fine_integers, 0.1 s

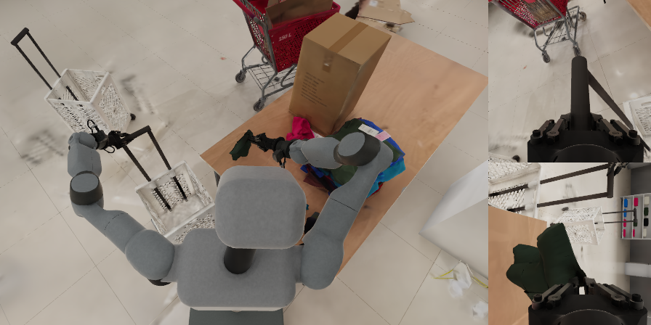R 631 -43 269, 55 69 -46, 29 36 89, 10. L 688 574 185, 67 -33 -66, -71 -55 -44, 30. Camera -152 -5 1287, 53 -1 -85, 1 -100 2
63076,-4329,26879,8055,22906,13861,988,68825,57395,18454,-24013,14496,-12587,3001

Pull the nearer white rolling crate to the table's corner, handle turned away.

63099,-4333,26874,8057,22911,13852,0,68820,57409,18455,-24011,14498,-12587,0
